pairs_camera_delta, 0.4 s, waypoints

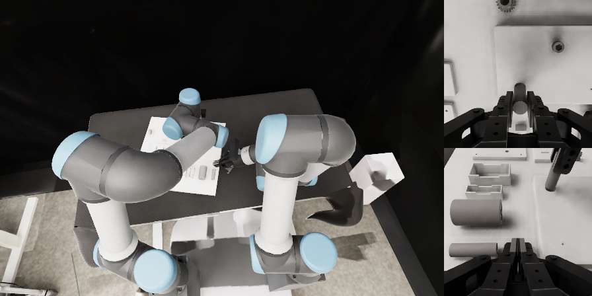R -21 71 1193, -77 24 59, 12 -86 50, 1. L -124 -12 1189, -3 61 79, 99 12 -6, 15. Camera 1085, -2 -51 -86

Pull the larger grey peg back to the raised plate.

R: position x=+2 y=+1 z=+2 rotation rx=-0.2 ry=+0.4 rz=+0.0 grip=-1 | L: position x=+0 y=+1 z=+5 rotation rx=-0.1 ry=+0.0 rz=+0.0 grip=-15
